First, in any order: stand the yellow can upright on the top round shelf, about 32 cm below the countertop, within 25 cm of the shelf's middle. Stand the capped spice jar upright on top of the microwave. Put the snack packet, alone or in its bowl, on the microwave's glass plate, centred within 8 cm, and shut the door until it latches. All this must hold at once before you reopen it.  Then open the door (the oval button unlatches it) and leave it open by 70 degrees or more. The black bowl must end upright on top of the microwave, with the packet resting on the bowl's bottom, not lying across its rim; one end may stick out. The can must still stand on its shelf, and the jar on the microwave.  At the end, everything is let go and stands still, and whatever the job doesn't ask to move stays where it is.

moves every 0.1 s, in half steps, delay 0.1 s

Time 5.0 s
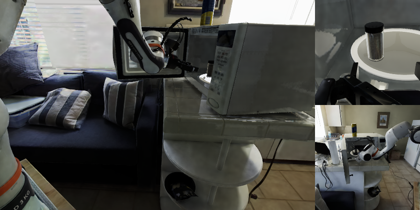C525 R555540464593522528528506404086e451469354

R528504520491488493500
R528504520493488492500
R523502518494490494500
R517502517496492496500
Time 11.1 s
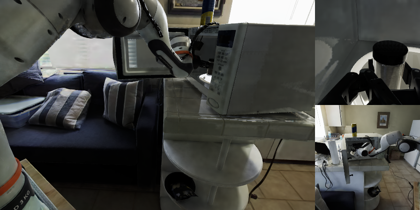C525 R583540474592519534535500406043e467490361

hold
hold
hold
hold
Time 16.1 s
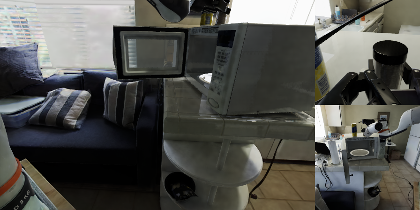C525 R573478444592521533533500406043e447453332

R526508524
R524508522
R524508522
R522508522
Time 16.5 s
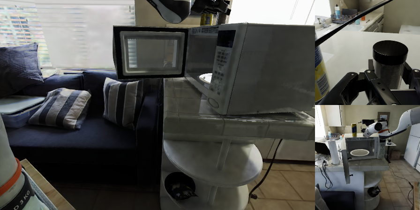C525 R573478445592521533533500406043e448453333

R522508522
R522508520
R522508520
R520508521
R515508517
R509508511
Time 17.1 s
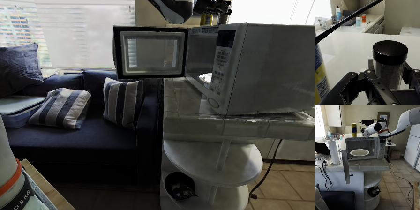C525 R576478447592519533534499406043e449454334

R504508506
R500508500
R496508498
R496508496
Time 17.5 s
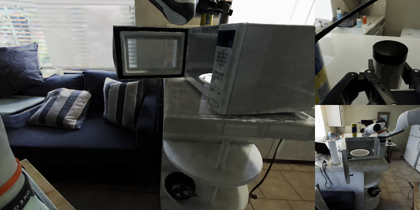C525 R577478448592518534534499406043e450456336

R496508496
R496508496
R496508496
R496508496
R496508496
R496508496
R496508496500500502526
R496508496500500502526
R496508496500500502526
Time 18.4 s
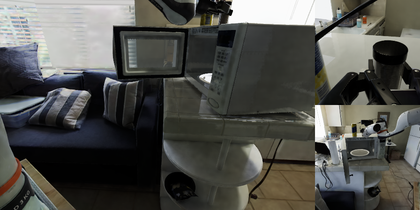C525 R577478448592519534534500406046e450456336

R496500496500500500520
R498478496502500498511
R498468496
R498468496
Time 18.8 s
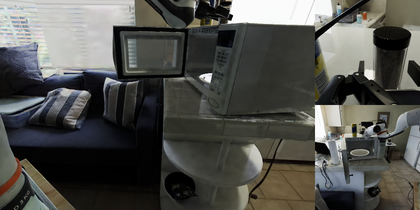C525 R576483448592521534535500406069e450456336

R498474498
R500484498
R500494500
hold
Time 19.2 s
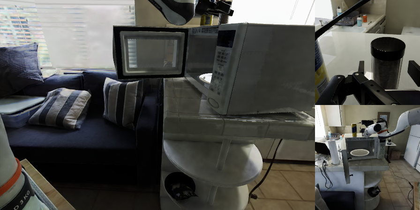C525 R576478447592519534535501406069e450455335

R502504502
R502504502
R477502494498500500504
R453498483
R426496473498500500512
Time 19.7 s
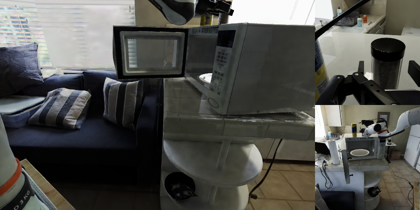C525 R575478447592519535535500406074e448454334

R403494463500502502508
R394494452502504502507
R389494468500506504500
R391496486500506504505
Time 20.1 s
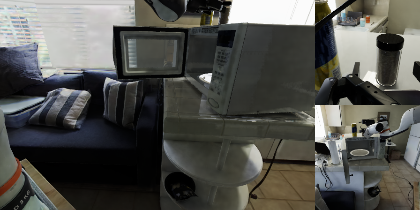C525 R565477446591519536537499407082e444451330

R400498499500506504505
R414502524498506506500
R429506539499506508500
R443506548497508508500
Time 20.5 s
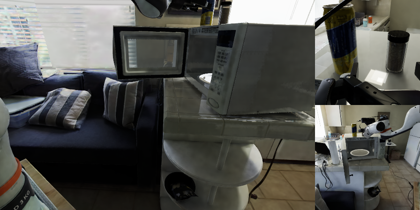C525 R551474449591519537538500407086e438448325

R463506537497508508500
R473504538496508506500
R483504537496506506500
R485504539496506504500
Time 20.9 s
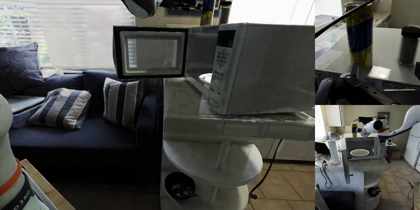C525 R544474455591521536537500407086e437448327

R487504537496506504500
R488504533496506504500
R490506527498506504500
R492506523498506504500
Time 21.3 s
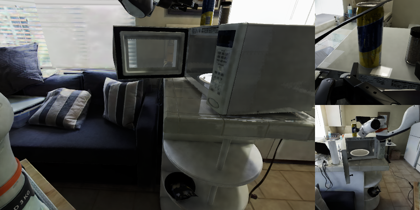C525 R541474460591522536537500407086e437449330

R494506521498506504500
R494506521496506506500
R494506521496506506500
R495506514496506504500
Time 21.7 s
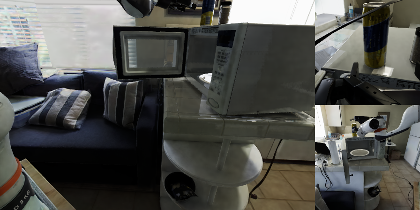C525 R540473463590522536537500407086e437450332

R497506510498506504500
R498508506498508504500
R500508504498508504500
R500508504498506504500
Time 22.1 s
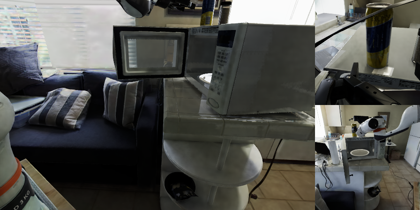C525 R539473464590522536537500407086e438450332

R500510504498506504500
R500508504498504504500
R500506502
hold
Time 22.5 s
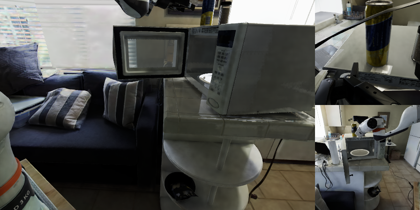C525 R539474464591524534535500406086e438451333

hold
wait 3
R518500505
R537502513
R566504523
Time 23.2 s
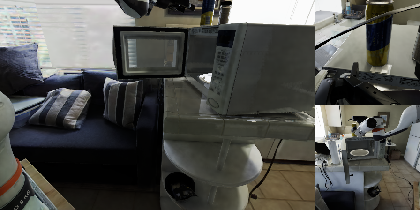C525 R540474464591525534535500406086e438451334

R587506532
R579506534
R583506542
R581504544
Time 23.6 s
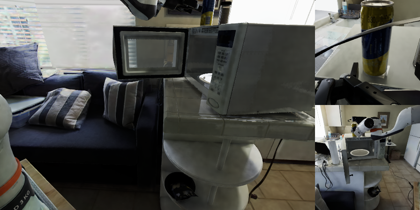C525 R551476466592525531532500405086e443455340

R567500541
R561498538502494498500
R557496536502494498500
R540494531502494498500
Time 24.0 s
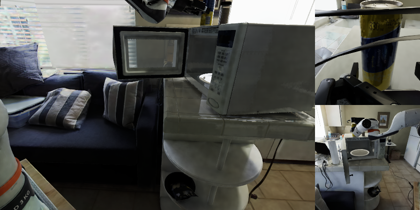C525 R560476470591526531532500405086e448460345

R538494527502494498500
R536496525502494498500
R528496522502494498500
R519496519502494498500
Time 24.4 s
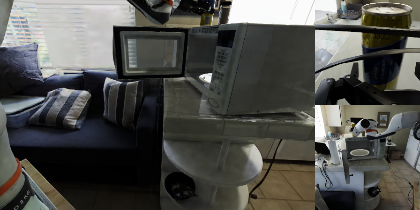C525 R564476472592526531532499405086e451464348

R511496515502494498500
R507496514502494498500
R505496512502494498500
R505496510502494500460
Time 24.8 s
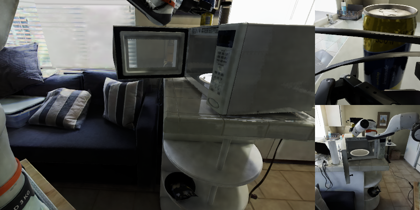C525 R565476473592525532533499406086e452465350

R504498506502496500460
R504498504500498500460
R502500502500498500460
R500502500500500500460
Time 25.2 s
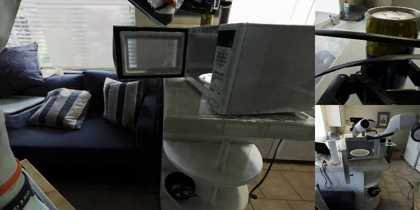C525 R566475474591525534535500406058e453466350

R500502500500500500460
R500502498500500500460
R500502498500500500460
hold
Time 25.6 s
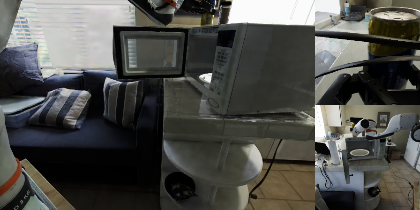C525 R566475474591525534535500406058e453466350

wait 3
R500494498
R500488498
R500474498
R500462498
R500462500
R498464500
R498468500
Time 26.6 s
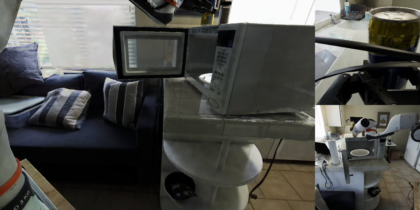C525 R566474474591526534535500406058e453466350

R498472500
R498474500
R498474500
R498476500
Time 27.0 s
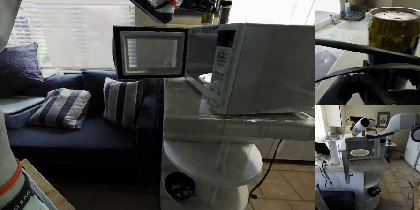C525 R566473474591525534535500406058e453466350

R498484500
R498492498
hold
R500504498
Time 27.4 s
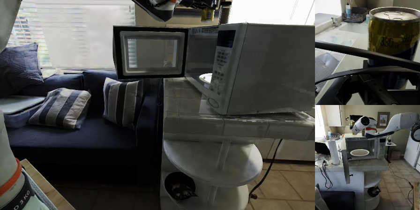C525 R566470474591524534535500407058e453466350

R500504498
hold
hold
hold
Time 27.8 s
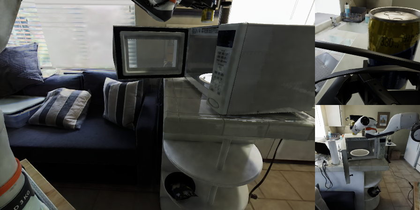C525 R566471474591525534535500406058e452465349

R473500490
R444498480
R417498468
R398494455
R389492442
R409494441
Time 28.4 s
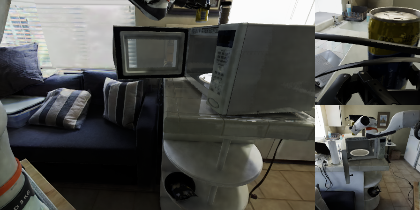C525 R555470474591525534535499407058e448461346

R411502436
R411510432
R405514431
R417514440
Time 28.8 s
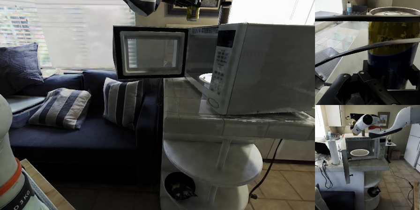C525 R544470469591525534535499406058e441454339

R417524438
R421536436
R419548432
R433542439
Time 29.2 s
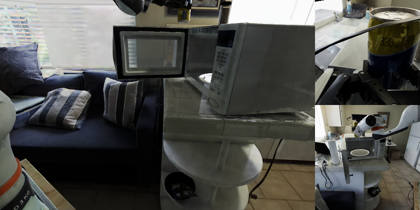C525 R534473465591526533535499406058e437450333

R439550438
R445560438
R447572438
R456560445
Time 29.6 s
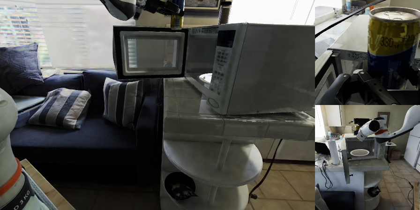C525 R527481460591526533535499406058e433448328

R458562445
R460564445
R458572443506500496490
R462558449506500496490
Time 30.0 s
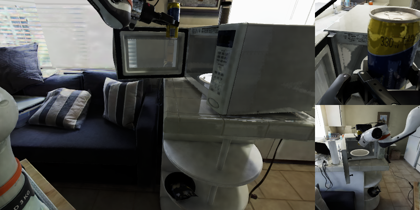C525 R521493455591526533534498406058e431446325

R460562449
R460562449
R458570445506498498490
R462556451
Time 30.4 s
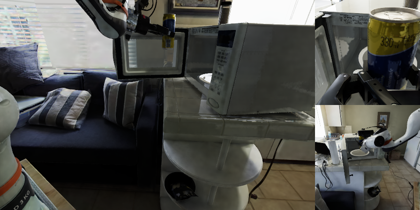C525 R517505451591526532534498406058e430446324

R462558451
R460558449506498496490
R458566447506498496490
R462554453506498496490
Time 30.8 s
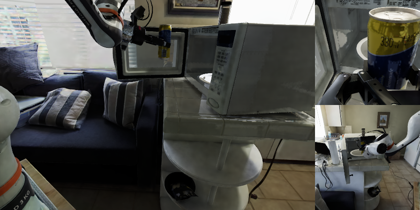C525 R512515447591526532534498406058e430446323

R462556453506498496490
R462560453506498496490
R460570451506498496490
R467558456506496498490
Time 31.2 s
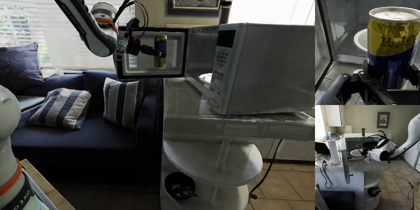C525 R508524443591526531533498406058e429446324

R467562458506496498490
R469566460506498498490
R467576458506498496490
R471564466506498496490
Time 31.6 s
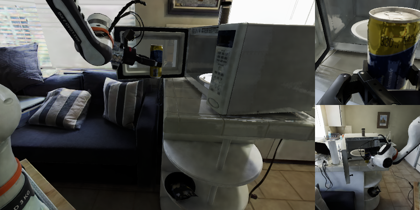C525 R504534439591527531533498406058e429446325

R471568466506498496490
R473570466506498496490
R473578462506500498490
R478564468506498498490
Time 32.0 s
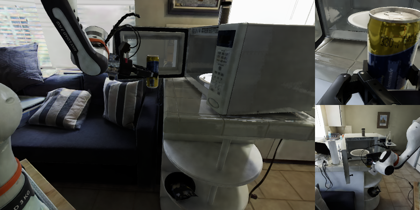C525 R501546435592526530532498405058e429448329

R478566468506500498490
R480568467506500496490
R479578463506500496490
R482566469506498496490
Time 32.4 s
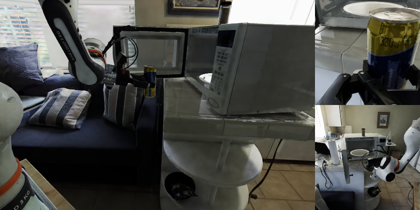C525 R498557431592526528530498404058e429450335

R484570469506500498490
R486572469506500498490
R486580467506502498490
R488564471506502496490
